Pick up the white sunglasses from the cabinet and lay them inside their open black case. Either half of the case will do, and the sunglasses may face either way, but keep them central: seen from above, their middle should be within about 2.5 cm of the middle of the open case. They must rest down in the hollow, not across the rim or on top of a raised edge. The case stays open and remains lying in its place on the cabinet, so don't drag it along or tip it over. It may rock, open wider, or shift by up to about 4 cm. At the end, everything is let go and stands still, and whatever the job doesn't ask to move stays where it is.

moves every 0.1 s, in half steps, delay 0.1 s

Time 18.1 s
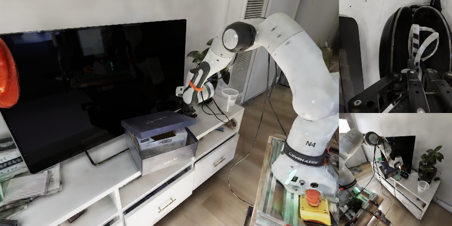C532 R529676527492596526564525427008e575533444

R504506504
R502500504
R502498506
R502498504
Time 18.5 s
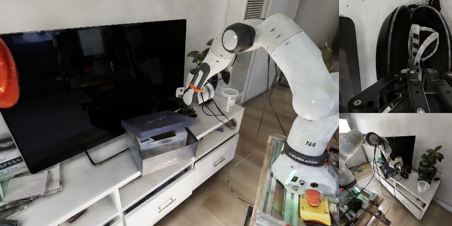C532 R529676527492596526564525428008e575533445

R502498504
hold
hold
hold
R496502496
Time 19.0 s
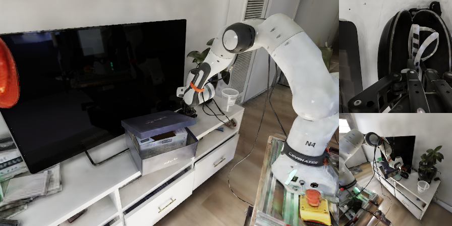C532 R530676528492596526564526427008e576533445

R498502496
hold
hold
hold
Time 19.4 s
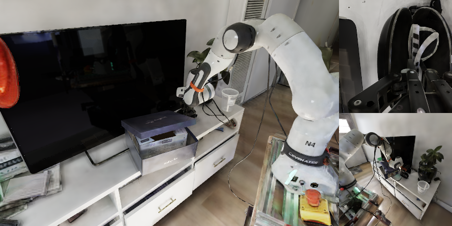C532 R529676528491596526564526427008e576533445

hold
R502500500500498500514
R500500500500498500514
R500500498500498500514
R500500498500498500506
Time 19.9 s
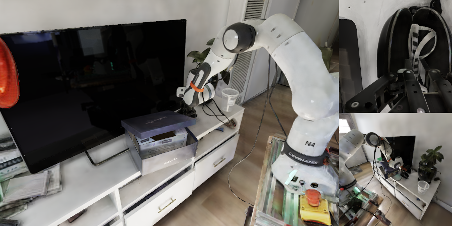C532 R529676528491596526564526428022e576533445

hold
hold
hold
hold
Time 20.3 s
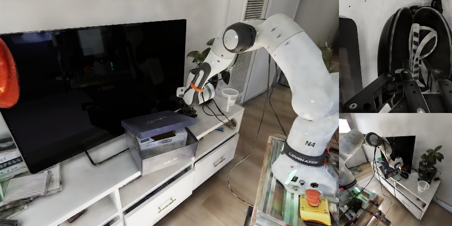C532 R529676528491596526565526428022e576532445

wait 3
R508462492
R516424484
R519388475
R521362467
R519352459
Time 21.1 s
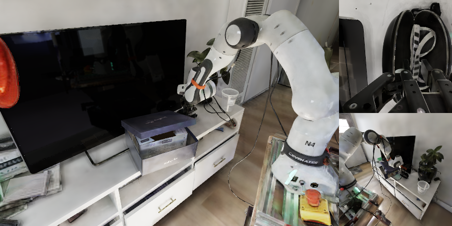C532 R530667528489595528564528429022e578526442

R519352451494502496500
R518356447494502496500
R518358447494502496500
R519400453494502496500
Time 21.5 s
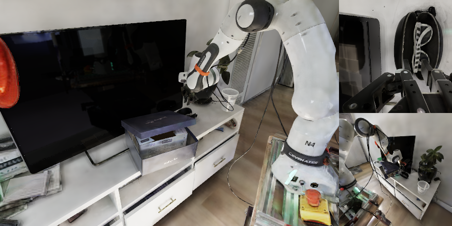C532 R530646525489595528565529429022e583512436

R517438461494502494500
R515472472494502494500
R511492480494504496500
R510496484496504496500
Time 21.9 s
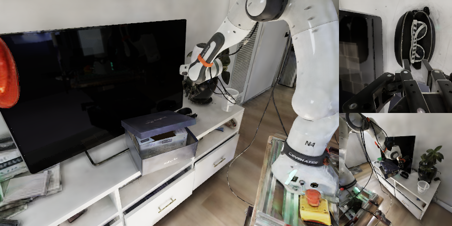C532 R531639522489596528565528429022e586505431

R508494488496504496500
R504492490
R502490494
R502490498
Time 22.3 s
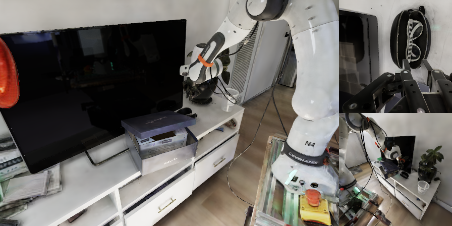C532 R532639520490596526565526429022e586505430

R502494500
hold
hold
hold
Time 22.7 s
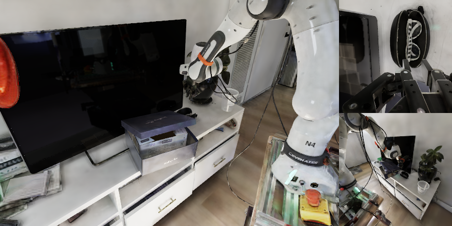C532 R532638520491596526564525428022e586504429

hold
hold
hold
hold
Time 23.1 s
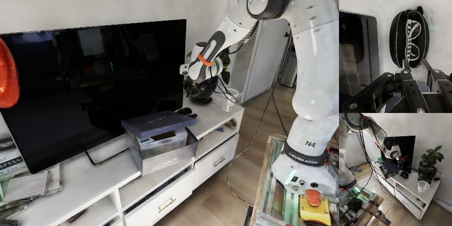C532 R532638520491596526564525428022e586504429

hold
hold
hold
hold
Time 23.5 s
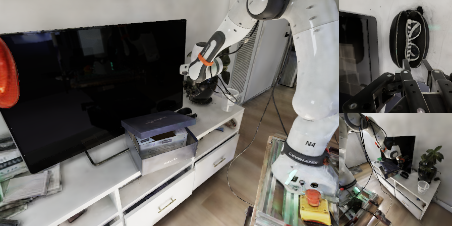C532 R532638520491596526564525428022e586504429

hold
hold
hold
hold
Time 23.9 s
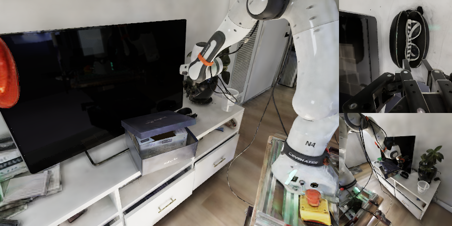C532 R532638520491596526564525428022e586504429

done
